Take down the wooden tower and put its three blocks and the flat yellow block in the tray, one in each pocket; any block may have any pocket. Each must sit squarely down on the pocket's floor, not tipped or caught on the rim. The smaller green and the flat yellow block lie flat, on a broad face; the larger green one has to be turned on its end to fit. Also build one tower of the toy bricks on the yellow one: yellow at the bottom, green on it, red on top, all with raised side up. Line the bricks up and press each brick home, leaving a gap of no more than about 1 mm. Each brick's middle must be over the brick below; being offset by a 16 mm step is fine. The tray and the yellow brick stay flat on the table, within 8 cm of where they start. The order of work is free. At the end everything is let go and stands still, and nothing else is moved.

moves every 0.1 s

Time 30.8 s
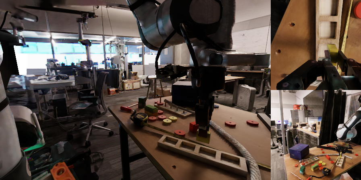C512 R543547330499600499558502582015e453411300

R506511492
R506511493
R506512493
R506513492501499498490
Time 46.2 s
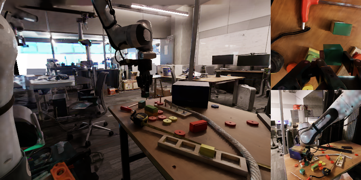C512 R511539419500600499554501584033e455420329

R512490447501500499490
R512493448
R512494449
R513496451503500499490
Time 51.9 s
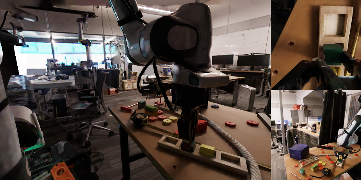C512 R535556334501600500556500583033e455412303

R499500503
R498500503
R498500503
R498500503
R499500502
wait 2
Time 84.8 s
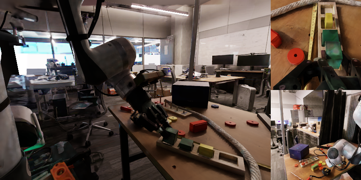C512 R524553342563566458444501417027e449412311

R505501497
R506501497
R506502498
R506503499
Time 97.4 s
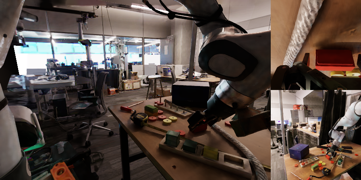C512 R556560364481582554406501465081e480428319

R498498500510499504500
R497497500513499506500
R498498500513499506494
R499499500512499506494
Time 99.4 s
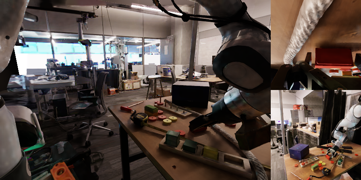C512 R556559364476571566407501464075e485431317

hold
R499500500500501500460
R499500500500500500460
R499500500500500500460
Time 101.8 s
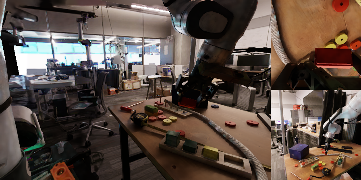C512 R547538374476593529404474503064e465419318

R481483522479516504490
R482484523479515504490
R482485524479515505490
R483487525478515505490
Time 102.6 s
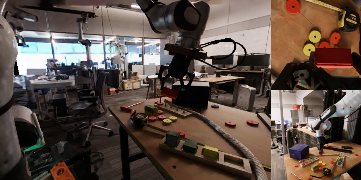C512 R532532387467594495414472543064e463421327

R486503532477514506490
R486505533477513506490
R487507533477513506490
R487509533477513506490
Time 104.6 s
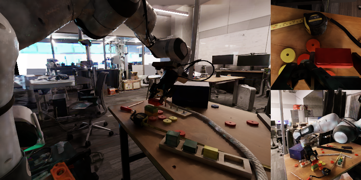C512 R520546403444570456441503580064e478460356

R497500511503502502490
R497500510503502502490
R497500510503502502490
R498500508502502502490
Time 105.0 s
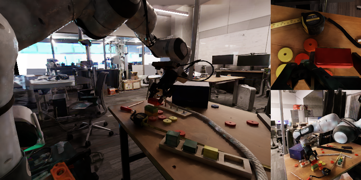C512 R519546405443570458441501581064e479460356

R499501505
R500501503
R500502501
hold
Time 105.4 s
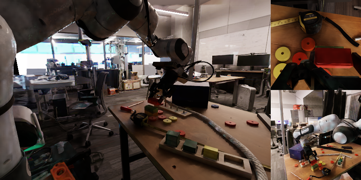C512 R519546406441570459442499582064e480461356

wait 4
R498499498
R496500497
R493500494
R490501492
R489501491
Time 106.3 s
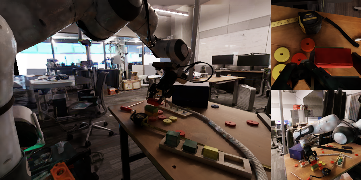C512 R518547406441569458442500582064e479462356

R488501490
R489501490
R492500491
R494501492
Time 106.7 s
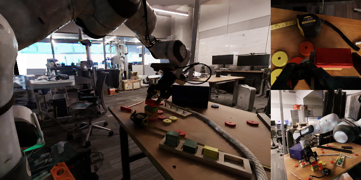C512 R516547405440568458443500582064e478460356

R496502493
R497503493
R498503494
R498502494
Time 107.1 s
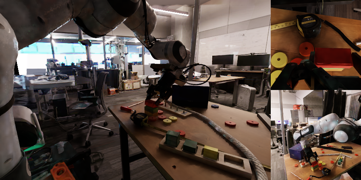C512 R515548404440568458443500582064e478459356

R498501495
R499500495
R499500495
R499500495
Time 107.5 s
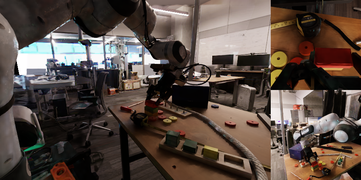C512 R516548405440569459443500582064e478458356

R498499494
R497500492
R498502491
R499505491
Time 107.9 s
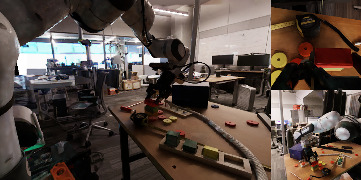C512 R515547404441570460443500582064e476455355

R500505494
R501504497
hold
R501500502
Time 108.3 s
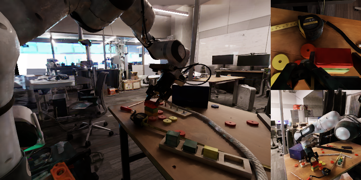C512 R515548402441570459442500582064e476455355

R501499503
R501499502
R502499502
R502499502
R502499502
R502500502
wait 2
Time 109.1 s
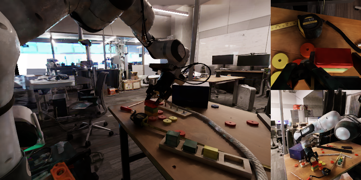C512 R515548403442570459442500582064e476455355

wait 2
R500502500
R501503500
R501504500
R501504500
R500503500
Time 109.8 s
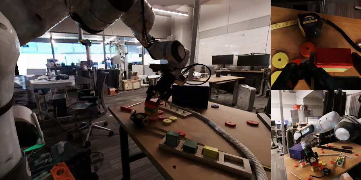C512 R515549403442570459442500581064e476456356

hold
R500502500
R500502500
R500502500
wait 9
R499503500
R499504500
R499506500
R499509500
R499511500
R499512500
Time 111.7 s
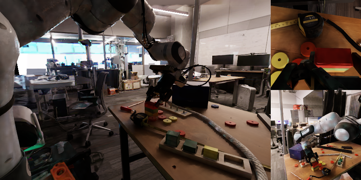C512 R515550403441569458442500582064e476456356

R499510501502501498490
R499511501503501497490
R499511501504501496490
R499512501505501494490
R499512501505501494490
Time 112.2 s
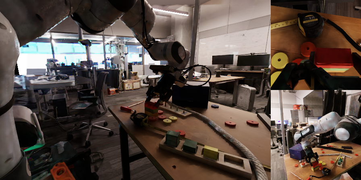C512 R515550403441570459443500582064e476456355

R499513501505501494490
R499512501504500494490
R499512501504500495490
R499512500503500495490
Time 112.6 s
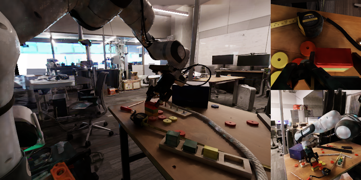C512 R515550403442572461443499582064e475454355

R499512500503500496490
R498512500502500496490
R498512500502499496490
R498512500502499496490
R498512500502499496490
R498512500502499496490
R498512500502499496490
R498512500502499496490
R498512500502499496490
R498512500502499496490
R498512500502499497490
R498512500501499498490
R499513500500499499490
R499513500499499501490
R499513501498499502490
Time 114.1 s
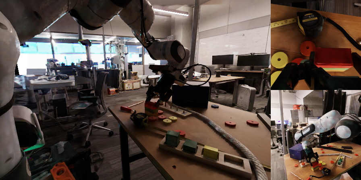C512 R515550403442572461443499582064e475453355

R499513501498499503490
R499513501
R498513500
R498513500
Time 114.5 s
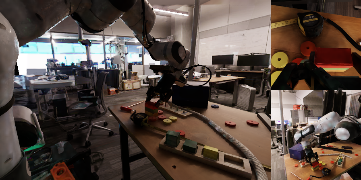C512 R515550403441570459443499582064e476456355

R498513500
R498513500
R498513500
R498513500
R498513500
R498513500
R498513500
R498513500
R498513500
R498513500
R498507500
R498501500
R498501500500500500516
R498501500500500500516
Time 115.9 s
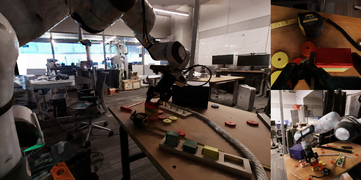C512 R515550403441570459443499582066e477456355

R498501500500500500516
R498500501500500500511
R499496502
R499493503
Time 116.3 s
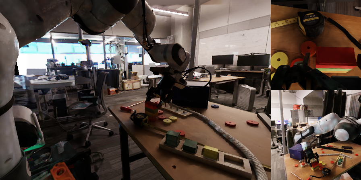C512 R515552402441569459443500582079e477457356

R499493503
R499494502
R498495501
R497496500
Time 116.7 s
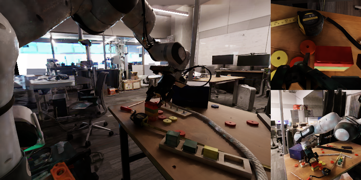C512 R515551403441570459442499582079e477457356

R497497499
R497498498
R497493498
R497487497
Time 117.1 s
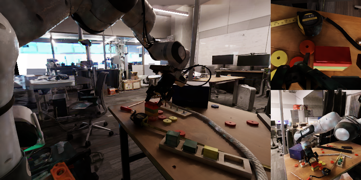C512 R516550404442570460442499582079e476456355

R498473498500501499500
R498461497501501497500
R501453497503501494500
R502449495504501492500
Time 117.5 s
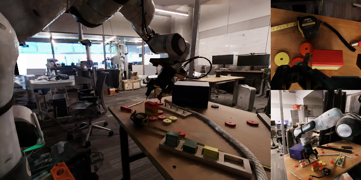C512 R516540405444573462443498582079e475450353

R506450495504501491500
R510454496505501490500
R517460497505501489500
R521465499505501488500
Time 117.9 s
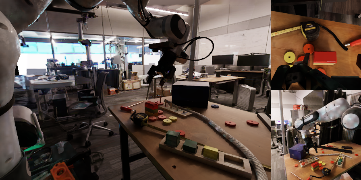C512 R520525406450580468443498582079e471441348

R527470501505501488492
R531473503505501489492
R537477505505501489489
R542480507505500488495
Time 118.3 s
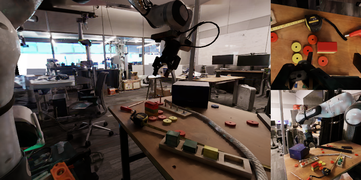C512 R527515407458587474445498583068e470437345

R548486509505500488492
R551490510505500488500
R553498511506499489492
R555505512505499489500
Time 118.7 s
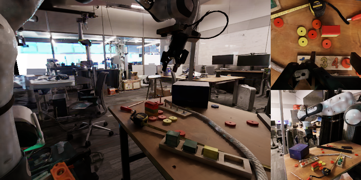C512 R539510409467593481447498585059e472438344

R555514513505498489492
R555521514505498488500
R552528513505497488500
R549532512505497488500
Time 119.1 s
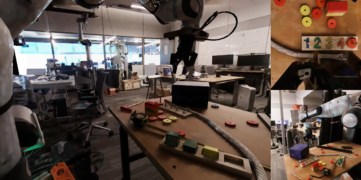C512 R552515413477597488448498585052e476441345

R544536510504497489500
R540540508504497489500
R533545505504497489500
R527548503505497489500
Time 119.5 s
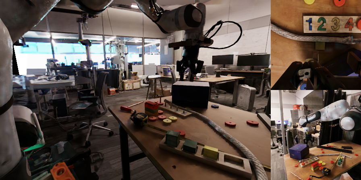C512 R563525416488599494448499585052e477444346

R520550500505497489500
R513550498505497489500
R506550497503497492500
R501545495502497494500
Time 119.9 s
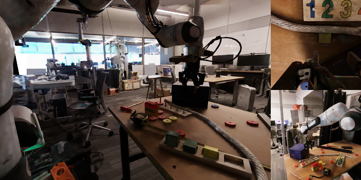C512 R568540418498600499448500586052e476444347

R499533494501497496500
R500528495501497498500
R500524496501497499500
R501523497501497500500
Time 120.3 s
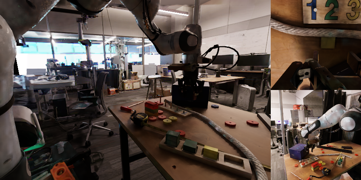C512 R567547416500600499448500586052e475444348

R501523499501497500500
R502522500500497500500
R502517501500497500500
R503515501501497500500
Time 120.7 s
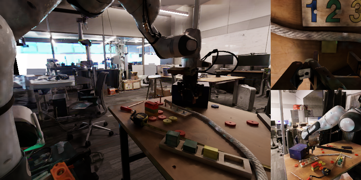C512 R567551416500600499448501585052e476445348

R503515501501497500500
R504515501
R503517501
R504516501
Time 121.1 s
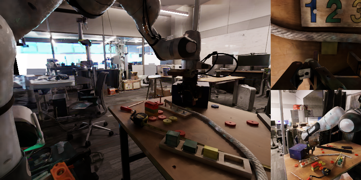C512 R567553416500600499448501585052e476446349

R504514501
R504511500
R504508500
R504507500
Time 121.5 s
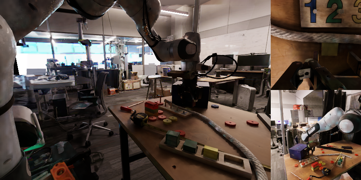C512 R567555416500600499448501585052e476447349

R504507500
R504507500
R504506500
R503505500
